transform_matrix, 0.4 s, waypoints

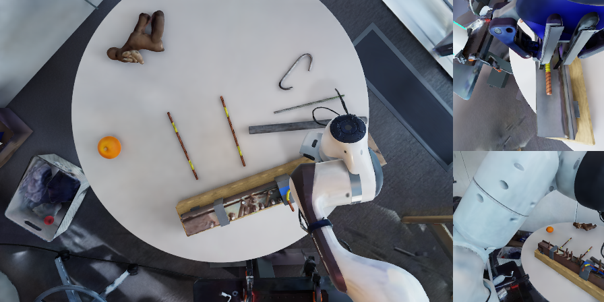R 564 -62 147, -46 -18 -87, 81 31 -49, 21. Camera 757 231 1100, -13 1 -99, 1 -100 -1
matrix: -0.360 0.814 -0.456 0.564 0.933 0.314 -0.176 -0.062 0.000 -0.489 -0.872 0.147; gripper: 0.021

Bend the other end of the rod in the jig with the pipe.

matrix: -0.358 0.817 -0.452 0.601 0.934 0.314 -0.172 -0.025 0.001 -0.483 -0.876 0.178; gripper: 0.020
